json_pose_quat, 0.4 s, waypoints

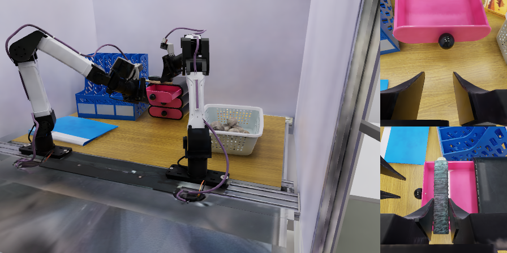R 431 -10 227, -2 89 -46, 100 0 -3, 24. L 309 41 151, 90 -17 -40, -13 -98 13, 51. Camera -763 -522 493, 89 28 -36, 31 -95 0
{"right": {"position": [0.431, -0.010, 0.227], "rotation": [0.377, -0.608, -0.599, -0.359], "gripper": 0.024}, "left": {"position": [0.309, 0.041, 0.151], "rotation": [0.089, 0.835, -0.021, 0.542], "gripper": 0.051}}

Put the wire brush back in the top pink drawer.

{"right": {"position": [0.433, -0.009, 0.227], "rotation": [0.377, -0.601, -0.603, -0.364], "gripper": 0.000}, "left": {"position": [0.325, 0.019, 0.160], "rotation": [0.016, 0.813, -0.038, 0.580], "gripper": 0.050}}
